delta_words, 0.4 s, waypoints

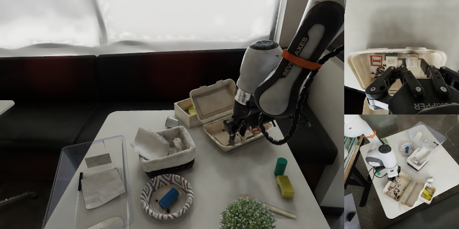R 197 527 627, -7 99 14, -90 -1 -43, 42. Camera 581, -4 56 83, 100 8 0

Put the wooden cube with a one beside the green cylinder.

R left 4 down 21 away 8 tipaway 1 ccw 2 open 1
